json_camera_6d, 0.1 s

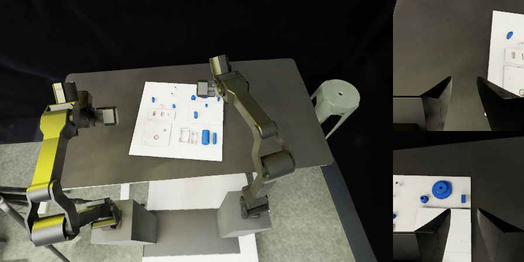R 95 -163 881, 1 -17 98, 100 3 -1, 33. L -356 -51 801, -4 -12 99, 100 -8 3, 32. Camera 865, 0 -47 -88
{"right": {"position": [0.095, -0.163, 0.881], "rotation": [0.033, -0.984, -0.174, 0.999, 0.035, -0.008], "gripper": 0.033}, "left": {"position": [-0.356, -0.051, 0.801], "rotation": [-0.071, -0.990, -0.118, 0.997, -0.075, 0.035], "gripper": 0.032}}

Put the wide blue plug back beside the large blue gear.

{"done": true}
